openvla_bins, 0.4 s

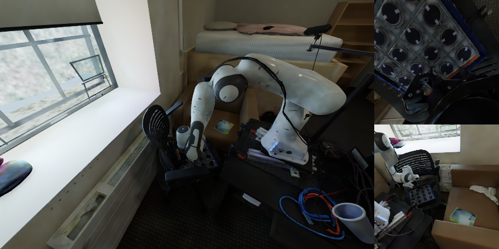R -15 291 1009, 4 77 64, -47 58 -67, 82. Camera 618, 0 -76 -65

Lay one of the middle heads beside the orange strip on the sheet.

127 129 128 127 128 128 122
